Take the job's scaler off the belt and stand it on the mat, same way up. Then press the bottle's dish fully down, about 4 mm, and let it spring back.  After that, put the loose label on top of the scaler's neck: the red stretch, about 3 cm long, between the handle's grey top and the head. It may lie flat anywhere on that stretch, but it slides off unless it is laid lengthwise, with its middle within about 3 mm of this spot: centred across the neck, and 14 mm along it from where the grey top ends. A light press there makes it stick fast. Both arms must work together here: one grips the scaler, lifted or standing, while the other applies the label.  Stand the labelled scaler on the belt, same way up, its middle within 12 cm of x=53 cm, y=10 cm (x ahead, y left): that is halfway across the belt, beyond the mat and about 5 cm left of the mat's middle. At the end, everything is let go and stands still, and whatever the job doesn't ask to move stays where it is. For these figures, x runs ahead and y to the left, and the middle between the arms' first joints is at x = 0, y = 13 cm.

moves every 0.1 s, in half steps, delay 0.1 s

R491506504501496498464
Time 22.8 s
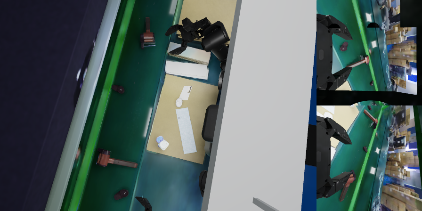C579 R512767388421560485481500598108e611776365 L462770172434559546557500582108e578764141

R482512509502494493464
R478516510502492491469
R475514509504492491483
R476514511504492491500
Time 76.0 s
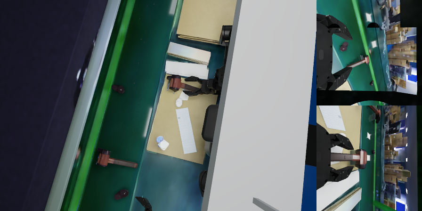C579 R544812340411543519520499598069e604737390 L462770172434559546557500582108e578764141

R498526494500500500488
R499516498500502500460
R499506498498500501460
R499502498498500501460
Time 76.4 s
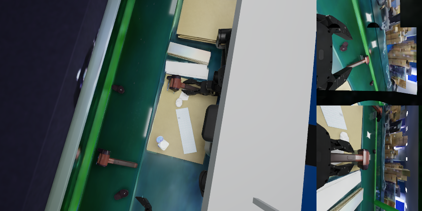C579 R543815340411542519521499598031e602741389 L462770172434559546557500582108e578764141

R500502500499500498470
R500502500499500498470
R500502500500500500470
R500488500
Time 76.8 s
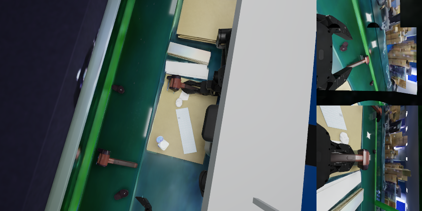C579 R543815339411543519520499598031e602740390 L462770172434559546557500582108e578764141

R500476500
R499468498
R498472499
R496470499
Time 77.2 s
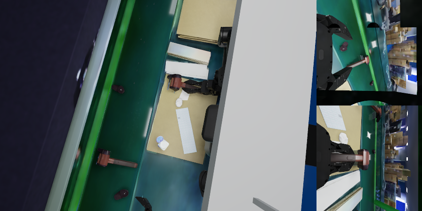C579 R544811340412543519521499598031e604737390 L462770172434559546557500582108e578764141

R496466499
R495464497
R497464497
R498464499
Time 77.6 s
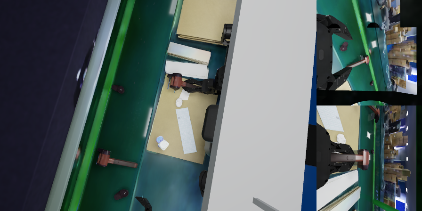C579 R544805340412543519521499598031e607732391 L462770172434559546557500582108e578764141

R496464499
R496474499
R498486499
R498494499
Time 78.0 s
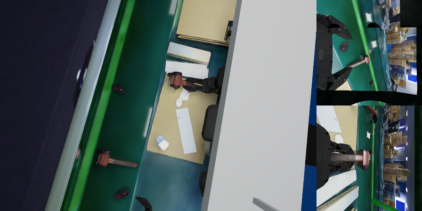C579 R544801340412543519521499598031e610728391 L462770172434559546557500582108e578764141

R497494497
R498494499
R498494499
R498496499
R498496499
R498498499
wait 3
R487498497501498502490
R476498494501496502490
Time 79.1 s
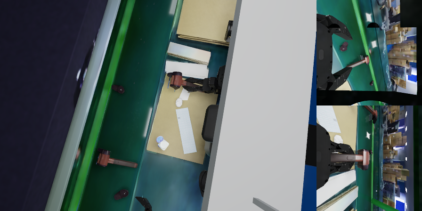C579 R543801339411542518520499598031e610728391 L462770172434559546557500582108e578764141

R471498491501496504490
R471498491501496504490
R471500491501494504490
R471498493501494504490
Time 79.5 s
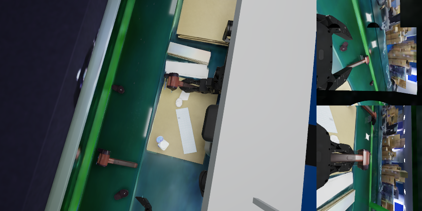C579 R537800337410540515516499599031e609729391 L462770172434559546557500582108e578764141

R471500493501496504490
R475500492501496502490
R475500490499496502490
R473498493499496504490
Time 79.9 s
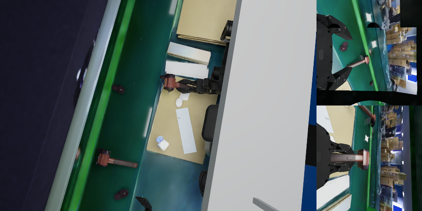C579 R532800336408538513514500599031e607730391 L462770172434559546557500582108e578764141

R471498491501494504490
R471498493
R471498491501496502490
R470496487499494504490
